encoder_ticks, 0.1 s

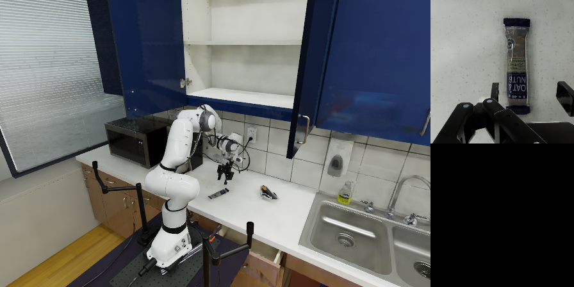R joints 13 30 -12 -110 15 119 11, 533 49 281, -33 13 -94, 37 93 0, 69. Camera -631 -622 1138, 78 49 -39, 53 -85 0
2201,2394,1909,801,2223,3401,2176,69

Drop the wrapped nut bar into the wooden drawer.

2201,2416,1919,771,2236,3455,2168,68
